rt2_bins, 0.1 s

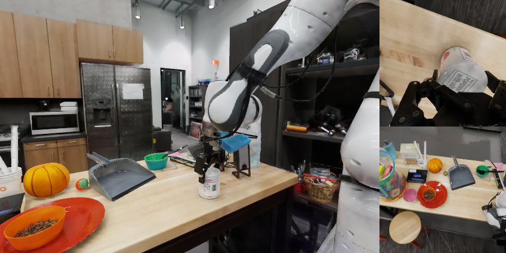R 410 52 60, 13 1 -99, -13 99 -1, 88. Camera -28 519 344, 75 -65 -15, -65 -76 -1

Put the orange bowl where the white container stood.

0 129 129 140 128 128 128 0
